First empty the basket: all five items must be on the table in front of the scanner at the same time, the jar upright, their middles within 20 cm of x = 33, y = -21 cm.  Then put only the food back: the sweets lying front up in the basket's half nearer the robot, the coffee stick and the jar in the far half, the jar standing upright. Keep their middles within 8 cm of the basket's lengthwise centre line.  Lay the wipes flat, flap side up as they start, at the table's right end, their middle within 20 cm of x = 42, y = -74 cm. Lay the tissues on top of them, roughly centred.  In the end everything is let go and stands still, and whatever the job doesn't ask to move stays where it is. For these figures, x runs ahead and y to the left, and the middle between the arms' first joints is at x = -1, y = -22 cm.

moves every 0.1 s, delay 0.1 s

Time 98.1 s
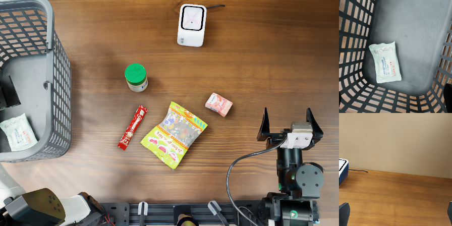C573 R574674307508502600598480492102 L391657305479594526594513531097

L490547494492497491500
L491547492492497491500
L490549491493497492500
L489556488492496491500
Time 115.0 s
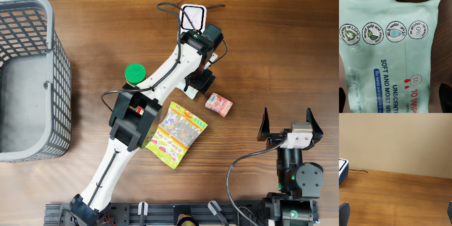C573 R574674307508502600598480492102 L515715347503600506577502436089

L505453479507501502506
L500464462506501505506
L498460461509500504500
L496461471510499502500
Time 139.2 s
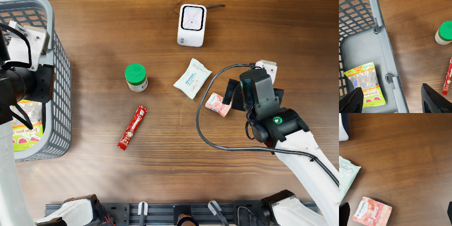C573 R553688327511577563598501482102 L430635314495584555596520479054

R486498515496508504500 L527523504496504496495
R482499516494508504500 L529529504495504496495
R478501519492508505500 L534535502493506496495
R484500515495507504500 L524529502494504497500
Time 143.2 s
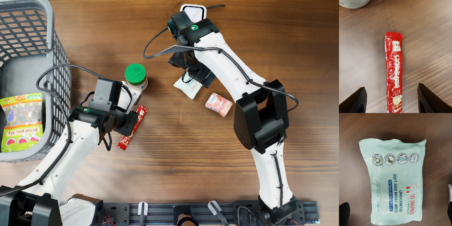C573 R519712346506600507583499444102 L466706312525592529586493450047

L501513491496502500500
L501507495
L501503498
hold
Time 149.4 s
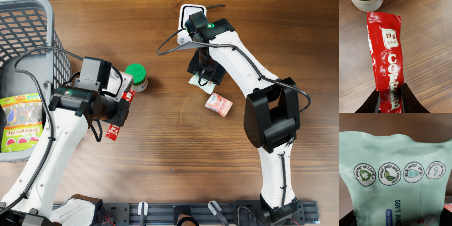C573 R529714343506600499591494459066 L463686312524594523590488458018

R525474502503494502500 L484448517512489501500
R525475503504494502500 L482449515512489501500
R525476502503493503500 L479447512511488502500
R530477501503492503500 L476440514512487502500
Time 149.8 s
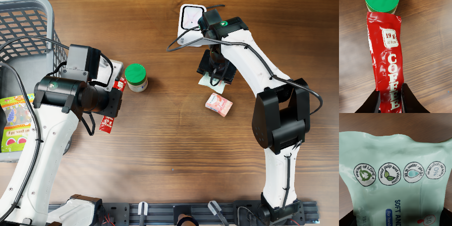C573 R536713343505600497594494465066 L459674314522593529593489465018

R525477502504494503500 L481450514511489502500
R524478502504493502500 L478454512510489502500
R524479504505493502500 L475455510508488502500
R529480505505492503500 L470449510509486502500
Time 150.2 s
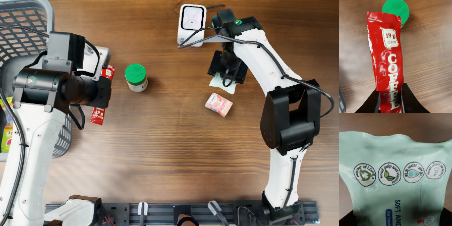C573 R544712342505600495596494473066 L454660316518592535596491474018

R525480506505494503500 L476456509510488502500
R525480506505494502500 L473459508510488502500
R524480506505493502500 L468459506508487502500
R528481506505493503500 L463454507509485502500
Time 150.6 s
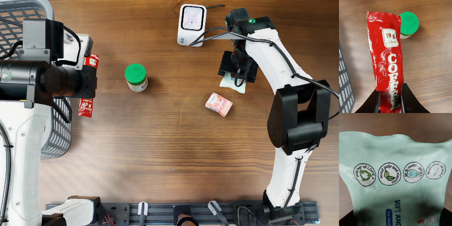C573 R551712342504600494598495479066 L448651318515591539598491483018

R524481506506494502500 L471461506509489503500
R524481505506494502500 L468466506509488503500
R524481505506493502500 L462470505508487503500
R529482505506493502500 L454468506508485503500
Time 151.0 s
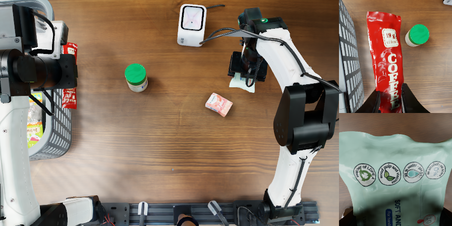C573 R557713342503600494599496485066 L438643319510589544599492494018

R525481505506495502500 L466472503507489503500
R524482504506494502500 L466479504507491504500
R524482504506493502500 L462484504506491504500
R528482504506492502500 L453486506505489504500
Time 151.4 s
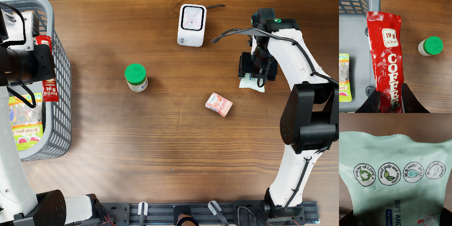C573 R564714343502600494600497491066 L427640321504588547599492507018

R524482504506494502500 L465486505505492504500
R524482504506494502500 L468492506505493503500
R524483503506493502500 L467497508505492503500
R528483503507492502500 L460502510504490502500
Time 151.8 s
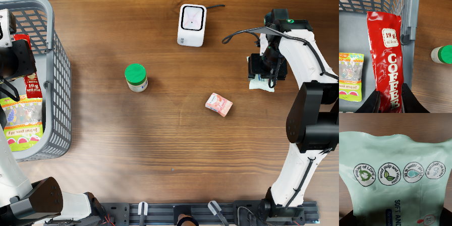C573 R571714343501600495600499498066 L415641323499588547598493517018

R524483502506494501500 L470503507502492502500
R524482502506494501500 L474511507501493501500
R524482502507493501500 L475515509501492501500
R528484502507492502500 L472522510499491500500
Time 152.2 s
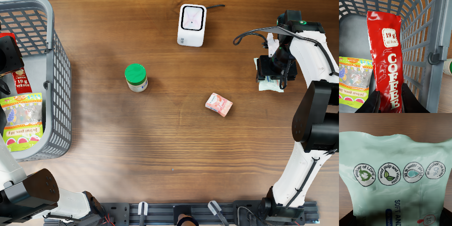C573 R578715342500600495600500505066 L406646327495588547597492524018

R524483502506494501500 L477516507499492500500
R524483502507494501500 L479519507499491500500
R524484502507493501500 L479520508500490501500
R528485501507492502500 L478526509499489500500
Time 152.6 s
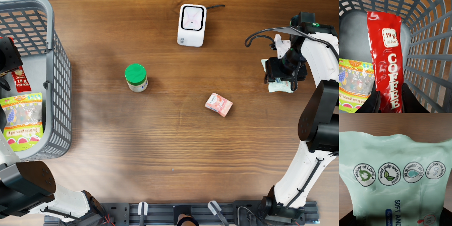C573 R585716342499600496599501512066 L400655330495590544595491530018

R524484501506494501500 L481520505499490500500
R524485502506494501500 L482521505499490501500
R524486502506493501500 L482522507500490502500
R528488502507492501500 L481529509499489501500
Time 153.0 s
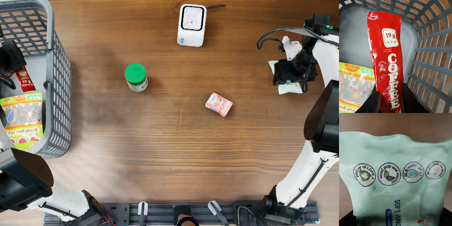C573 R592716341498600498598502518066 L397666334495591541592488536018

R524488503506494501500 L484523505498491501500
R524490502506493501500 L486523505498491501500
R524492501506493501500 L486523509499491503500
R528494501506492501500 L486529512499490503500
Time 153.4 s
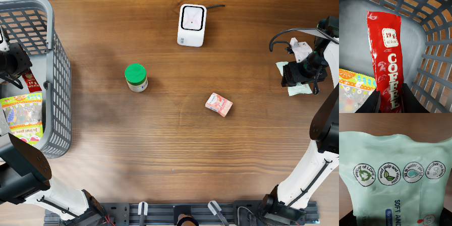C573 R598716340497600500597502525066 L395677337495592539590487542018

R523494500504494501500 L489523507498492502500
R522498500504494501500 L492524507498492502500
R523501501504493501500 L494523512500493504500
R528504500505493502500 L496530514499492504500
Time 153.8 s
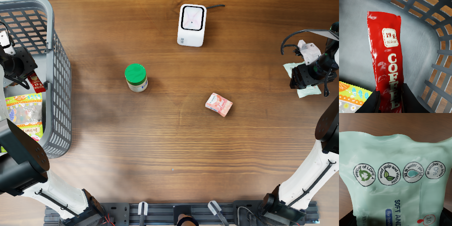C573 R605717339497600503595502532066 L392689340494593536587487548018

R523502500504495501500 L498523509498494503500
R519506500504496501500 L497524508499494503500
R515510501504496501500 L496521509501494504500
R513514498502496502500 L497523509500494504500
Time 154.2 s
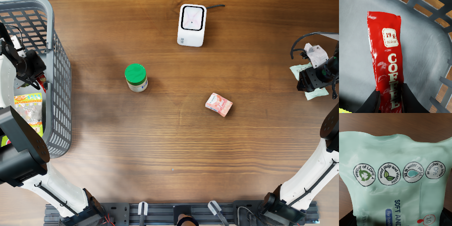C573 R611719339497600506593501537066 L393700343493594534585488551018

R510512495500498502500 L498516505499495503500
R507509496 L496511504499496504500
R505506499 L494507504501496504500
R505505499 L494507505501496504500
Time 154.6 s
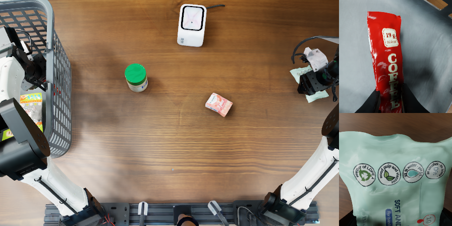C573 R613724339496600506592501540066 L395708344492594533584488553018

R505505498 L495508503500497504500
R505505498 L495506504501497504500
R505502498 L495503504501498504500
R505501498 L495502503501498504500
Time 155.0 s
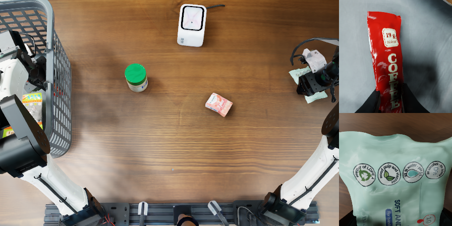C573 R613726339497600506591501541066 L395712344492594532583489554018

R505499498502502502500 L494502503501498504500
R505499498502502502500 L495502503501498504500
R504498498 L494500504501498504500
R505497499 L495498503501498504500
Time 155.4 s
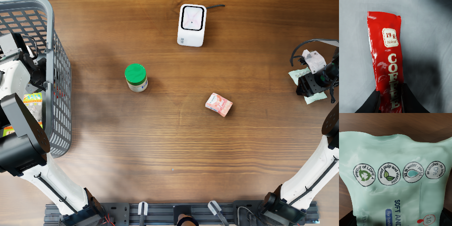C573 R613727339496600506591501541066 L395715344492594532583488554018

R504497499 L495498503500498504500
R502497500 L495498502500498504500
R500497501 L495498502500498504500
R500497501 L495498502500498504500
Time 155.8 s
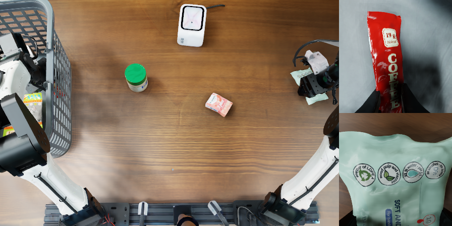C573 R614727338495600507592502539066 L395715344491594533583489554018

R500497501 L495498502500498503500
R501497501 L495498501500498503500
R501497501 L496498501
R501497501 L497498501
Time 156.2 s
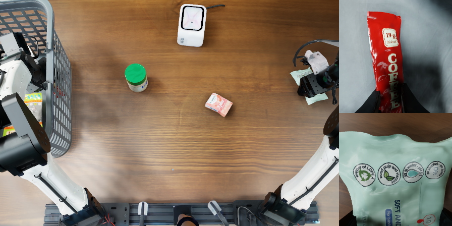C573 R614727338494600507592503539066 L394714345489594532583490556018

R501497501 L497498501
R501497501 L498499500
R501497501 L498498501
R501497501
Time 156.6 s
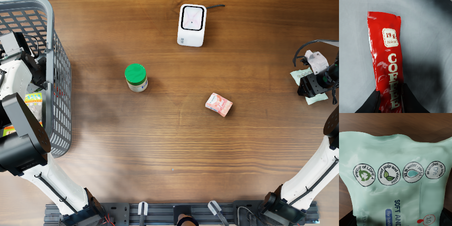C573 R614727338494600507592503539066 L394714345488594532582492556018

R501497501
R501497501
R501497501
R501498501 L499498501
R501498501 L500498501
R501498501 L500498501
R500498501 L500498501
R501498501
R501498501 L500499501
R500498501 L500499501
R501498501 L500498501
L500499501
hold
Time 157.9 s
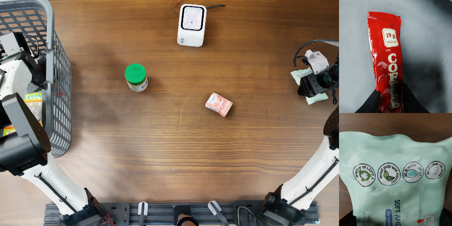C573 R614726338494600507592502539066 L394714345487594532582492556018

hold
R500499500500500500524 L501499501501501499524
R500499500500500500524 L501499501501501499524
R500500500500500500513 L501499501501501499513
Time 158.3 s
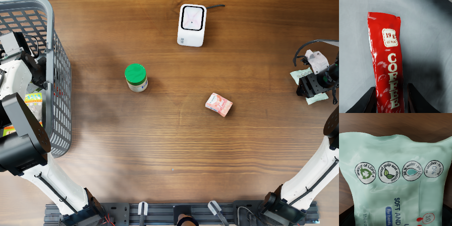C573 R614726338495600507592502539082 L394714345487594532582492556034

hold
hold
hold
R500490500 L501488501
R500478500 L500476501
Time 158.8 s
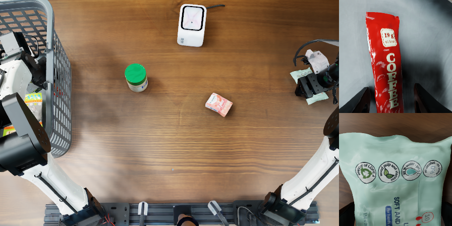C573 R614726338495600507592502539089 L394714345488594532583492556041

R501465503 L497457500
R503457505 L493440501504500501500
R498463505502499498500 L487434501507501503505
R492472504501498498500 L482433499510501504505
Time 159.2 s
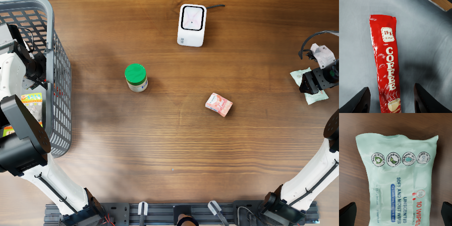C573 R614715338494600506592503539089 L394706344490595529583492555042

R486480502500497499500 L481437495510502504500
R488488502499497499500 L487454494507502503500
R481491503499495499496 L492455493507503503507
R476493502499494499500 L495452492507503503507
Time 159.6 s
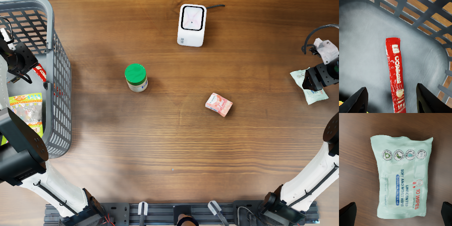C573 R612709338494600507591503540088 L389691344488593535584490553047

R471493500498493498500 L494444491508503503500
R476496498498495499500 L493450494509502503500
R475502494496495499500 L499449494509503504507
R474506491494495499500 L507450493508504504507
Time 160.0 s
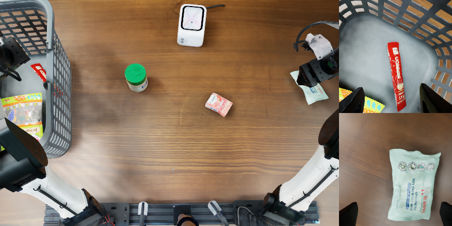C573 R606705340495599509589500546086 L387680343488591540586489550054

R468507490494494499500 L511445493508504504500
R474506491495496499500 L509452495508503504500
R475505491495496499500 L512452495508504504508
R475505490495497499500 L519454495507505504508
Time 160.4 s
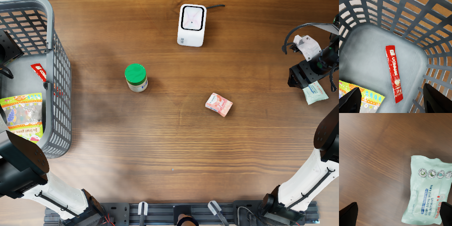C573 R598704339495600507585501552086 L388668341487588545587489548060

R470506490495495499500 L524450495508506504500
R475506491495497499500 L520456496508505504500
R476506491496497499495 L522456495508505504508
R475506489495497498495 L527458494507505504508
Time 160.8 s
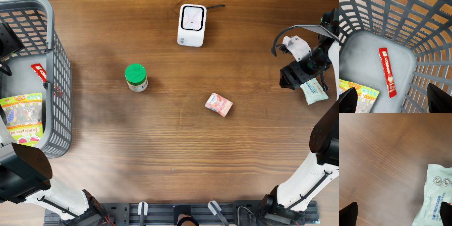C573 R591704338495600505582501557084 L393657341487586550590489543068

R471506488495495498500 L532456494507506505500
R476506490496497498500 L525462494506504504500
R477506490496497498500 L526466493506504504508
R477507489495497498500 L531471493505505504508
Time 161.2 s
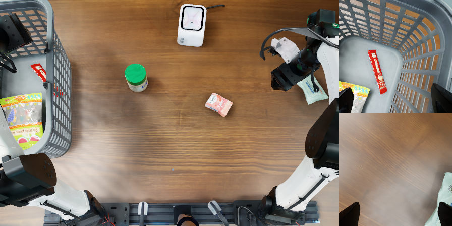C573 R584703336495600504579501561081 L402648342489583555593489535075

R472506489495496498500 L540471494504506504500
R477507489496497499500 L529474493504503504500
R478507489496497499500 L529477493504502504508
R477507487496497498500 L532482492503503504508
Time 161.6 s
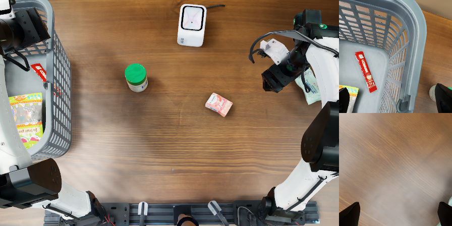C573 R577703335496600503576501565081 L413643343492581558596491527083

R472507487496495498500 L540483493502505504500
R477507489496497498500 L529486492502502503500
R479506489496497498500 L527490493502502503500
R478507488496497498500 L530492493502502503500
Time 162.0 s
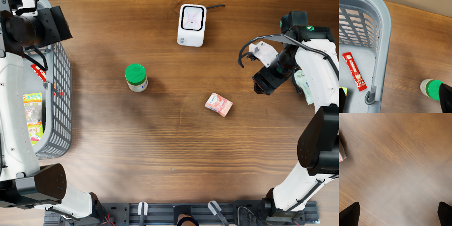C573 R570703334496600502572501569081 L426641343495581558598493519088

R473507486496495498500 L539495494501504503500
R478507487496497498500 L528497493
R479507488497497497500 L524507494499501502500
R478508487496497497500 L524515495498502502500
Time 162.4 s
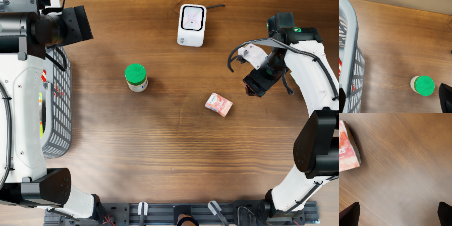C573 R563702332496600502568501573081 L438640344497581559599495511088

R474508486497496497500 L532520496497504502500
R480508488497497498500 L523514494497502502500
R481507488497497497500 L519516494497501502500
R479507489498497497500 L518523496496501502500
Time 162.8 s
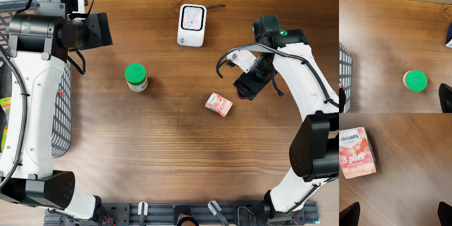C573 R556702330497600501564501577081 L448646345500582557600497505088

R474507487498495497500 L523533497494503502500
R480508489498497498500 L517525496496502501500
R481508489498497498500 L514529497495501502500
R480510488498497497500 L515536498494501502500
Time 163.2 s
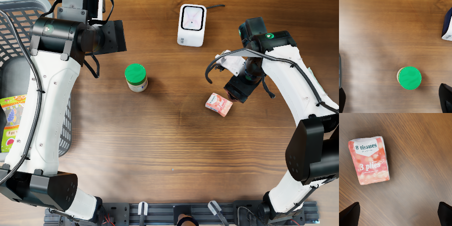C573 R550702328497600501560501580081 L455653346502584554600497500088

R474510487498496497500 L519543498493503502500
R480509489498497497500 L514536497493502502500
R485513489498498497500 L512539496492501502500
R487517489498498497500 L514541497493502502500
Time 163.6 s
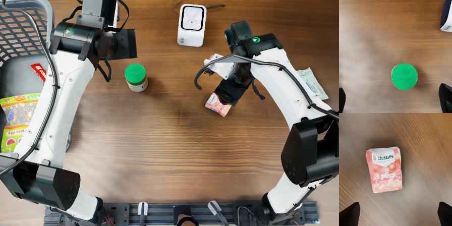C573 R543703326497600501555501583081 L461662346504586550600498495088

R484521487498498497500 L517548497492503502500
R488517489497498497500 L512540495492502502500
R494518490497500497500 L511540494493501502500
R498520493497501497500 L511537494495501501500
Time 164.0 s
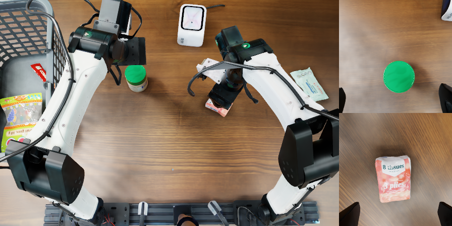C573 R538705325497600502552500585081 L466673347505589546600499491088

R499522492497501497500 L511540493494502501500
R499519491496501497500 L507533492493501502500
R499517491496500497500 L504529492494500502500
R499515492496500497500 L504525493496500501500
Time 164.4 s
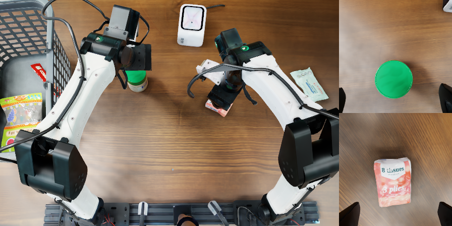C573 R538707325497600502553499585081 L468681348505590543599499489088

R499514492496500497500 L503526492496500501500
R499514491496500497500 L503525492496500501500
R499514491496500497500 L502523492496500501500
R499513493497501497500 L502521492496500501500
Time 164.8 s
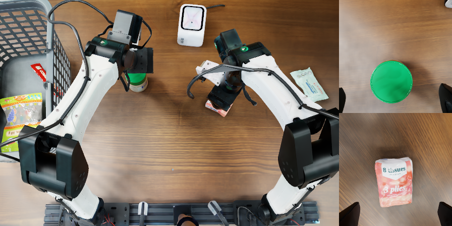C573 R538708324497600502552500585081 L469686348505590543599499488088

R500510496498501498500 L501521492496499501500
R501508498498501498500 L501521492496499501500
R501505499 L501521491496500501500
R500502500 L501518491497499501500
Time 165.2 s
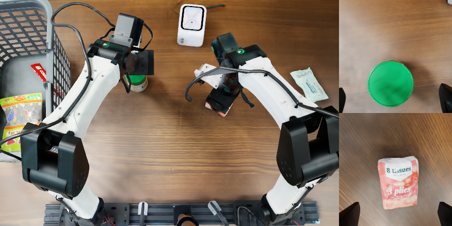C573 R538711323499600500553500585081 L470689348505591542599500488088

L501515492497499501500
L500512492497499501500
L500511493497499501500
L500511493497499501500
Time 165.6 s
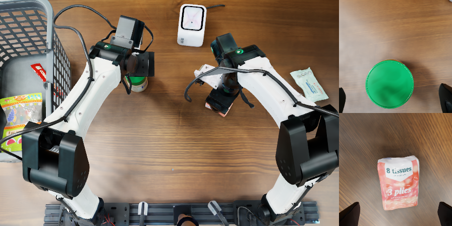C573 R538711323500600499553500585081 L470690347505591542599500488088

L500511493497499501500
L500509494
L500506496
L500503498
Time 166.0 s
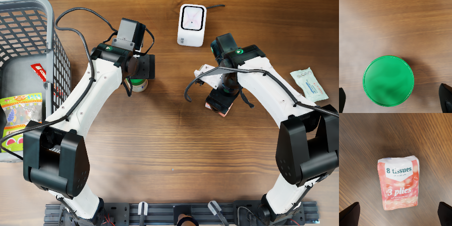C573 R538711323500600499553501585081 L470692346505592540599500488088

hold
hold
hold
R501510501500497500500 L498513502
R501520501500494500500 L496526504
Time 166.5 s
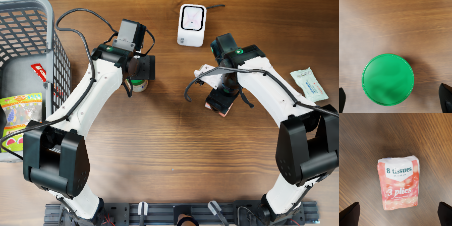C573 R538711323500600499553501585081 L470693346505591540599499489088

R502519500500494500500 L495525501
R504523494498494499500 L494525499
R504522494498495500500 L496519501
R504522494498496500500 L496518501
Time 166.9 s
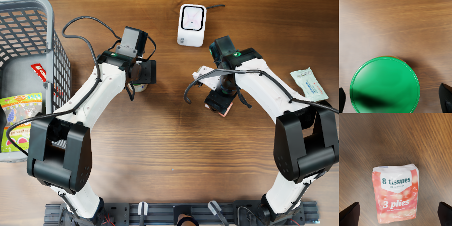C573 R537716324499600501550499587081 L471702346505591540599499489088

R505519493498497499500 L495517499
R505516494498498499500 L495514500
R505514495 L495511501
R504514495 L495509501
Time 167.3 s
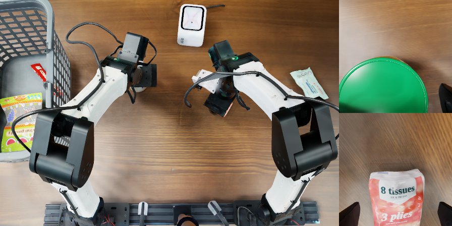C573 R538721324500600501549499587081 L471707346505592540599499489088

R504513494 L495509500
R505512494 L495507501
R504511494 L495506501
R504511494 L495506501
